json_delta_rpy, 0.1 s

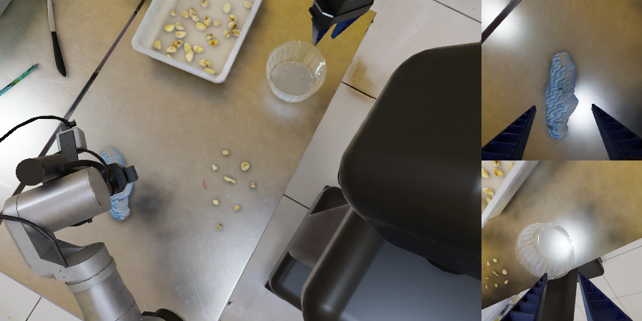R 256 -313 145, 13 19 -97, -48 -85 -23, 45. L 478 163 70, 26 -21 -94, -61 -79 0, 79. Camera 184 110 850, 11 -16 -98, -84 -54 0

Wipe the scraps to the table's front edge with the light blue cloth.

{"right": {"position": {"x": -3.2, "y": 0.0, "z": -3.6}, "rotation": {"roll": 0.2, "pitch": 0.8, "yaw": -0.3}, "grip": 0.43}, "left": {"position": {"x": -0.5, "y": -2.1, "z": -1.3}, "rotation": {"roll": -0.2, "pitch": 0.0, "yaw": 0.0}}}
